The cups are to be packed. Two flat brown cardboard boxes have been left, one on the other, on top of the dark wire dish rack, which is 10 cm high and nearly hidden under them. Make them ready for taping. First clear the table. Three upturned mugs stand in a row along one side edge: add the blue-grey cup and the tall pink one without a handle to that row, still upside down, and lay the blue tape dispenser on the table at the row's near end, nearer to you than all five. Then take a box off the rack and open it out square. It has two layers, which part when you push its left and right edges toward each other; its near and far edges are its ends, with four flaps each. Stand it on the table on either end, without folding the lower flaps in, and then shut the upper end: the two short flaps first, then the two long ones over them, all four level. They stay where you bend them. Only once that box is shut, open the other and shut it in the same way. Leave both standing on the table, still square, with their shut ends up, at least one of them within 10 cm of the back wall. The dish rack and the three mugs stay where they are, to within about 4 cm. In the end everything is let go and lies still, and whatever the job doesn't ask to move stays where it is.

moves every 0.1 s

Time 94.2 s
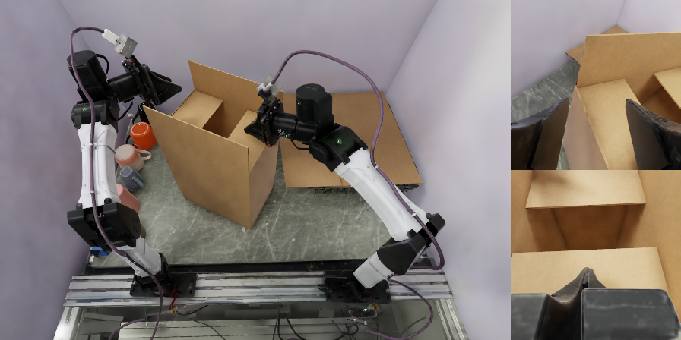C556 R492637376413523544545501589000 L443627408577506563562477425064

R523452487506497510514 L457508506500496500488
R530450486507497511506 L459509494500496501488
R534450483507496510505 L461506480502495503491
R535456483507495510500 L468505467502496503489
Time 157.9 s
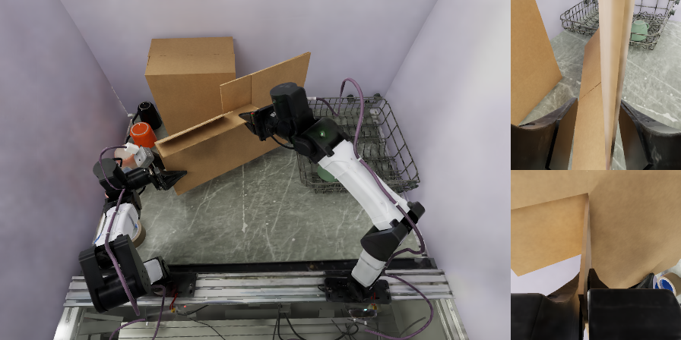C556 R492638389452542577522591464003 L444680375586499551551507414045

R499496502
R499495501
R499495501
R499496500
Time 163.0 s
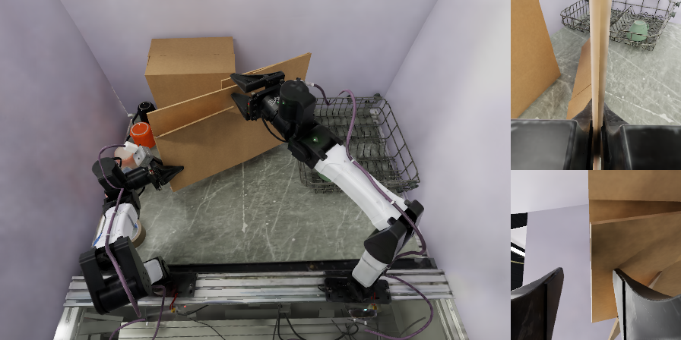C556 R488617395447497585497600501055 L443680375585500552552502415004

R497491510511501505500
R496497511509501504500
R496503511507500502500
R495509511504500500500
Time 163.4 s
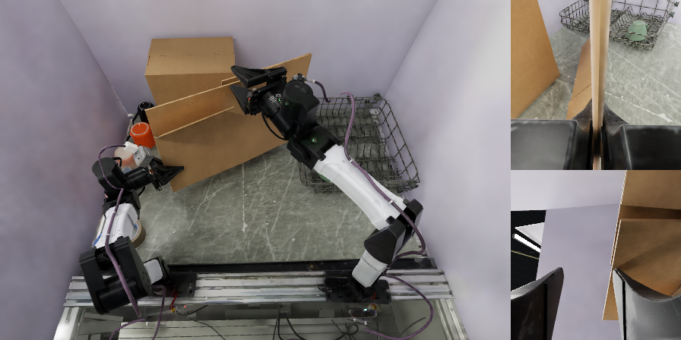C556 R488611396448487584491599510055 L444680375586500552552502415004

R495513510
R494516510
R493518510
R493520510499500497500
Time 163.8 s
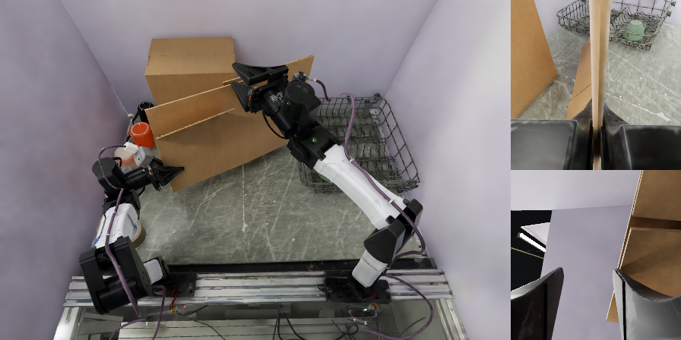C556 R489610396449484584489599512055 L444680374586500551551503414004

R493520509498500497500 L499500502
R493520507498500496500 L499500502
R493518505497500496500 L499499502
R494516502497499496500 L499499502
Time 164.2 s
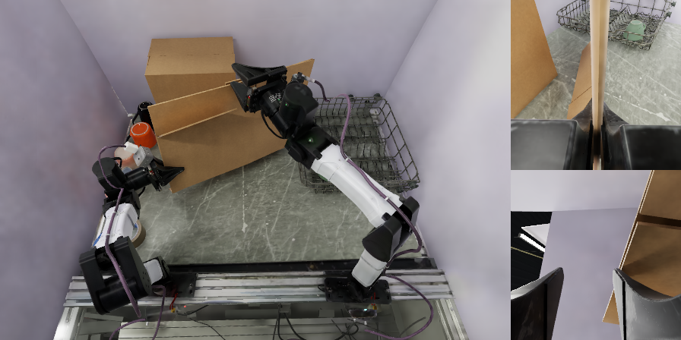C556 R488611398450483585489598514055 L444680374586500551551502414004

R495513501497499497500 L499499502
R497513502496499497500 L499499502
R497513501496499497500 L499499502
R497513501496499497500 L499499502
R496512501497499497500
R497512501497499497500
R497512502497500497500
R497511502497500497500
R498510501497500497500
R498510501497500497500
R498510501497500497500
R498510501497500497500
R498509501497500497500
R498509501497500497500
R498509501497500497500
R498509501498500498500
R498509501498500498500
R498509501498500498500
R498509501498500498500
R498509501498500498500
R498509501498500498500
R506508489
R514508476499500499500
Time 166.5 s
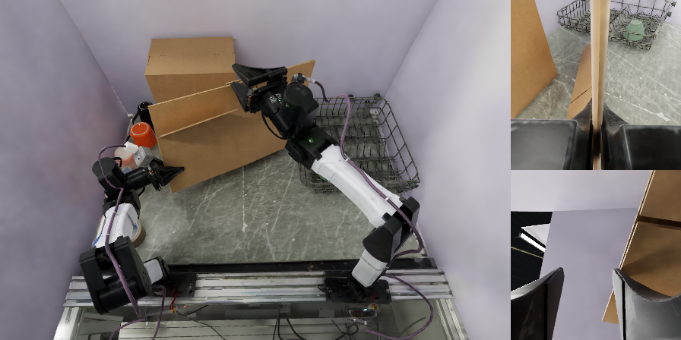C556 R490612397450482585489598514054 L444680374586500551551503414004

R516508472
R516510468500501499500
R520481460509501508500 L500504498497500498497
R524443460517501516500 L502507496494501497497
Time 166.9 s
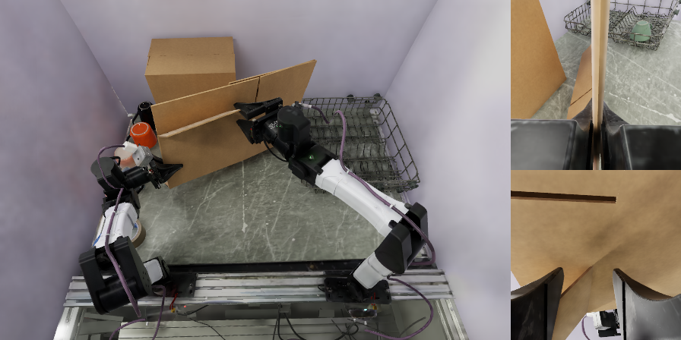C556 R490641391447510584510599494055 L443678376585499552552509415004

R526412467522502521500 L502508495494501497497
R523396479524504524500 L503510495493502497497
R519406485522504523500 L502510495493502497497
R516413488521504522500 L502509495494501497497
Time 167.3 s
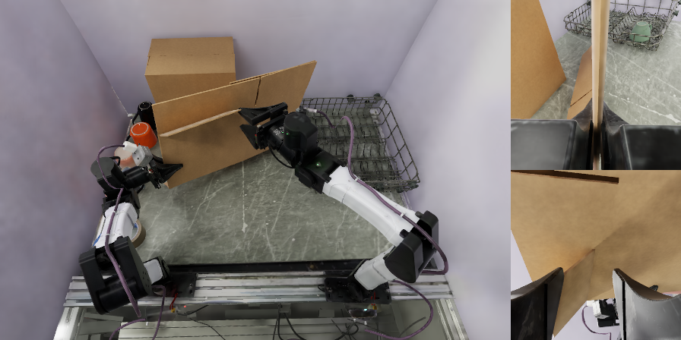C556 R492638388446508584508600496055 L443678376585499552552508415004

R516413488521504522500 L502508496495501498497
R515416488520503521500 L502507497496501498497
R514422488519502519500 L502507497496501498497
R514437484516501517500 L501507497496501498497
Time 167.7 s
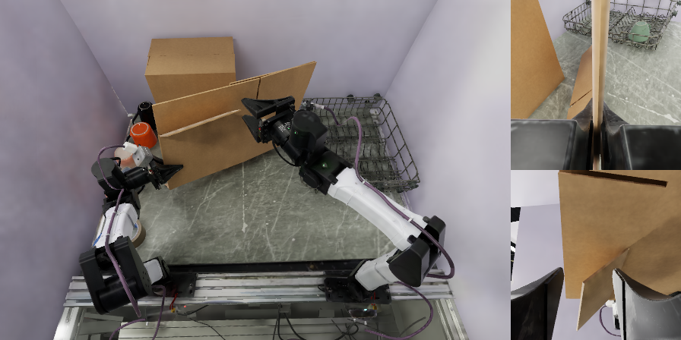C556 R495626386449495586500600506055 L443678375585499552552507415004

R513467478514500514510 L501502497492500497497
R512498474510499511510 L501496496489499495497
R509520474508499508508 L502492495487498494497
R507530477506499506508 L502481495486497493497
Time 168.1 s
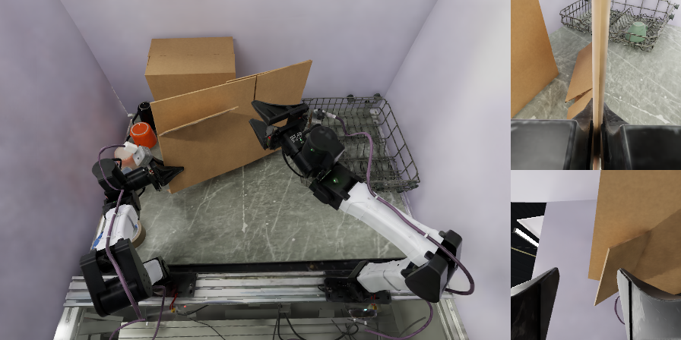C556 R500624377449485585492599513065 L444679374585500553553498415004

R507529477506500506507 L502472495485497492497
R509527476507500506505 L502466495485496492497
R511526474507500506507 L502461496486496492497
R512525474508500506507 L502457498488495492497
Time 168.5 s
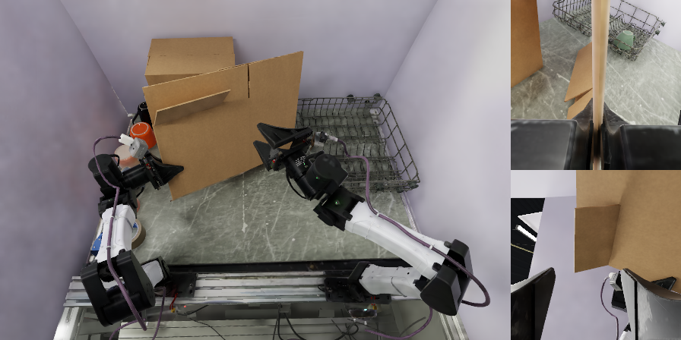C556 R504635368449482584489598514075 L445674372583502555554476419004

R511527475508500505505 L502454499491494493497
R511529475508500505508 L503453499492494494497
R512530475508500505507 L504453499493495494497
R512529475507500505506 L505453499494496494497
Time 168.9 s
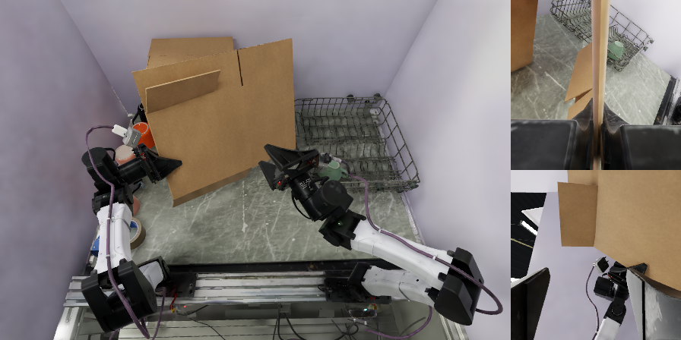C556 R508645360449479584487598517084 L445666371580503559555458428004

R512530475506499504507 L506456499494496494497
R510530475505498503507 L506458499495496494497
R510535475505498501505 L507457498496496495497
R506528481504498501500 L506460498499497497497
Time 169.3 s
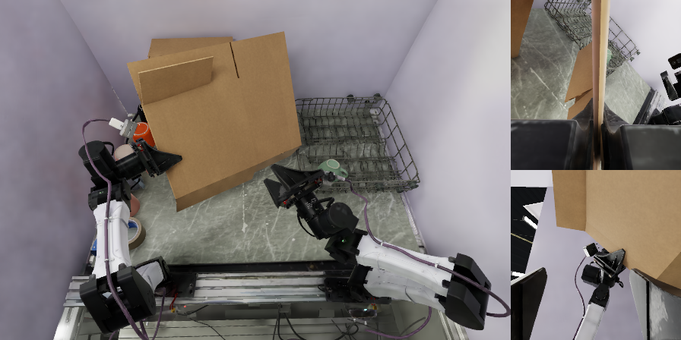C556 R511655352448477582486597519090 L446660371579504561552443437004

R503520489503499500500 L507456498498497495497
R500509496 L508453498495497493497
R500506498 L509450499492497491497
R499508498 L509448500491497489497
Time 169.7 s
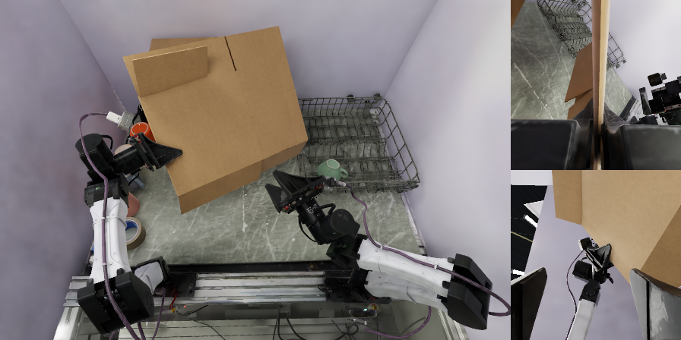C556 R512656351449475582485597520090 L448654371578505563549432445004

R498509499 L509451501491497489497
R498510499 L509456502490498488497
R498510498 L506465503494498492497
R498511498 L505465504495498492497
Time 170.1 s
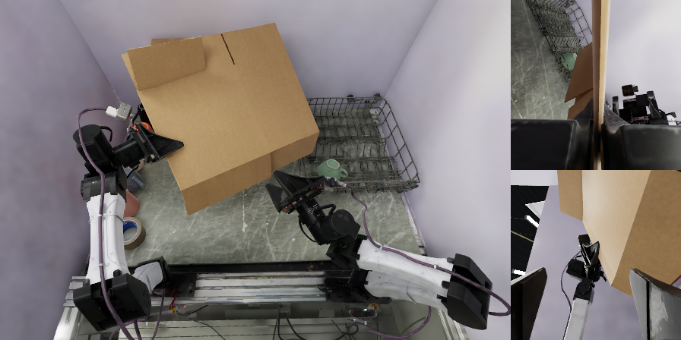C556 R512657351449475582485597520090 L451646371577506563538417461004

R497509499 L504466504497498493497
R497504499 L504466504499499495497
R498499498 L504466504500499495497
R499497498 L504467504500500495497
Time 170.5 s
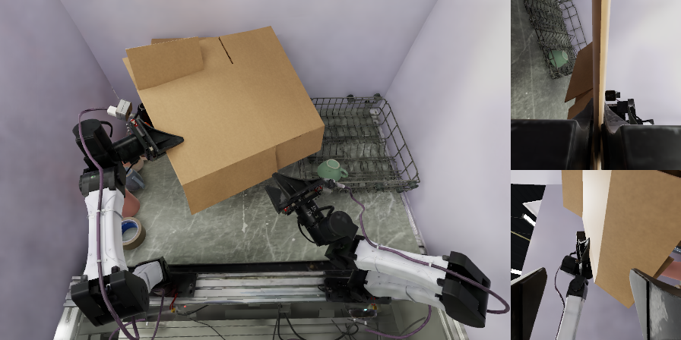C556 R512659351449475582486597521090 L451643373577507564531409472004

R499498498 L504468504500500494497
L503469505498500493497
L502470505497500492497
L502470505499500493497
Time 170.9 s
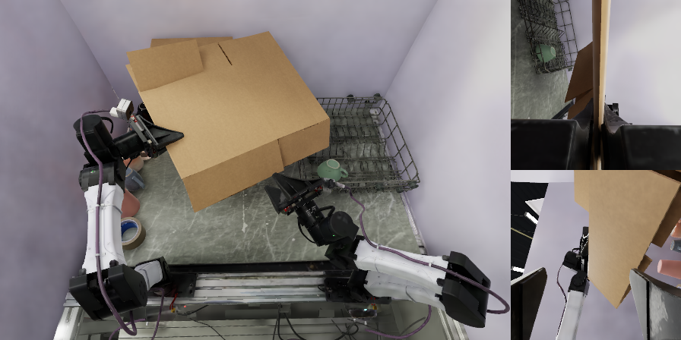C556 R512658350448474581485596522090 L451641375577507563521403485004

L502471502503500496497
L502472500508500499497
L503472498511500502497
L503472498513500503497
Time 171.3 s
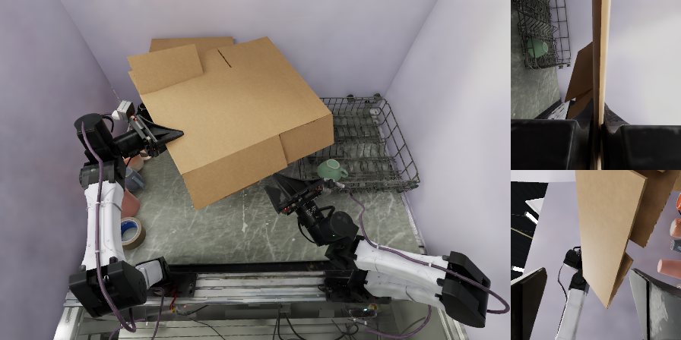C556 R512658350448474581485596522090 L451641376577508563516402493004

L502473498514500504497
L503473498514501504497
L502475498514501504497
L502481498512501503497
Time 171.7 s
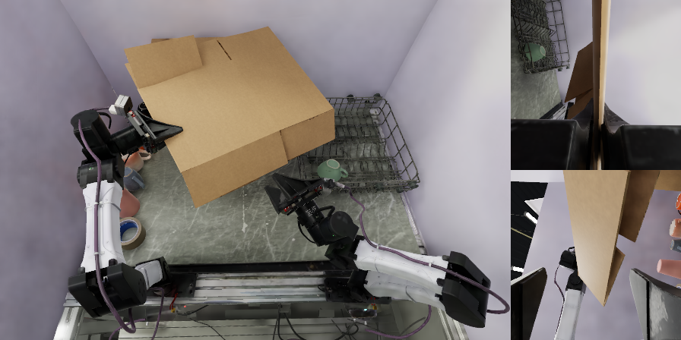C556 R512658350448474581485597522090 L452636376577505564518403486004

L501490499508500502497
L500496500504500502497
hold
hold
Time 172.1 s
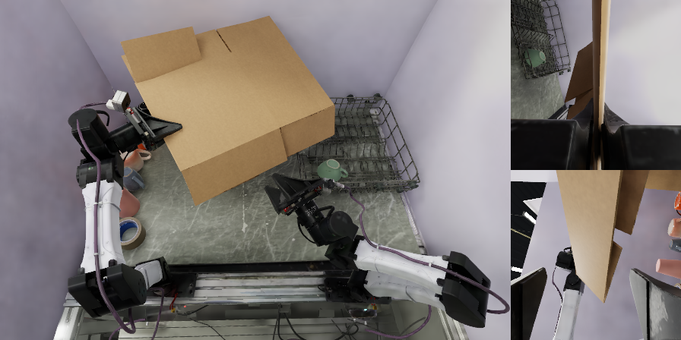C556 R511659350448474581486597521090 L452634376577502564519404481004

hold
L500502499
L500502499
L500502499
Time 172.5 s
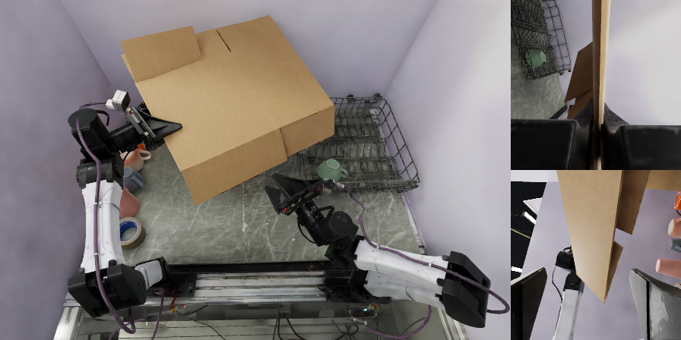C556 R511659350448474581486597521090 L452634376577503564519404480004

L500502499
hold
hold
hold
